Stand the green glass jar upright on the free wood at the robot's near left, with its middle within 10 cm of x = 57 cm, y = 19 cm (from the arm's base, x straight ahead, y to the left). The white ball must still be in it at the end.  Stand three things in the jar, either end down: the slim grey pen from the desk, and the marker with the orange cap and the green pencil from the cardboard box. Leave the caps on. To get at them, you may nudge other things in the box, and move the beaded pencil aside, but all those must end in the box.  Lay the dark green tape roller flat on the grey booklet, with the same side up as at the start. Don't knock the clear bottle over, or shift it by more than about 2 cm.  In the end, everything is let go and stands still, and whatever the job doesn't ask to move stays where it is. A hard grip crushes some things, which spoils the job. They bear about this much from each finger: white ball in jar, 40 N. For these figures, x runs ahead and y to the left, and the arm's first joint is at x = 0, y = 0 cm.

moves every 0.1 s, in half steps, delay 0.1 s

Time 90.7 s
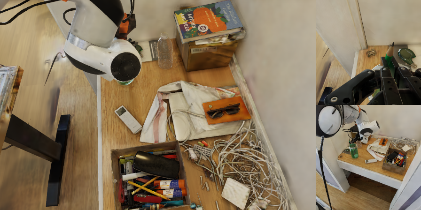C563 R459644390474557578596512524009e373547324

R511544496497498495491
R509542496497498495491
R509542496495498495491
R509542496495498495491
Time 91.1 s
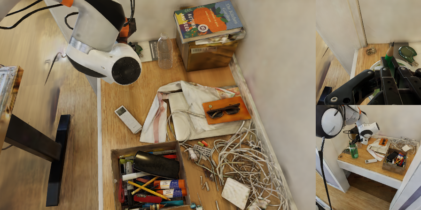C563 R459648390474557578596512524009e374548324

R509540496497498495491
R509534496497498495491
R509530494497498495491
R509524496497498495491
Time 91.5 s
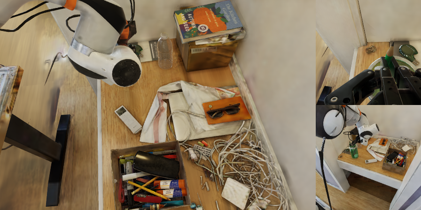C563 R459650390474557578596512524009e375548324

R509522496497498495491
R509522496497498495491
R509522496497498495491
R509520496497498495491
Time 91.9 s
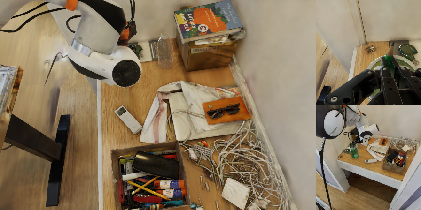C563 R460650390474558578597511524009e375549324

R507516494
R505508497
R504502497
R504498499
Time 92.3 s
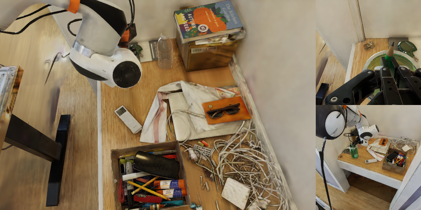C563 R460653389475559577597510524009e376549325

R504496499
R504496499
hold
hold
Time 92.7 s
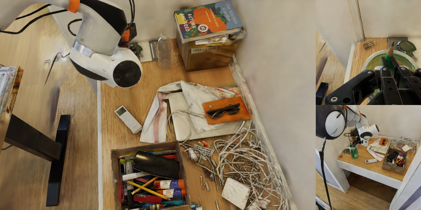C563 R460653389475559577597509524009e376549325

hold
hold
hold
R498500500500500502518
R498500500500500502518
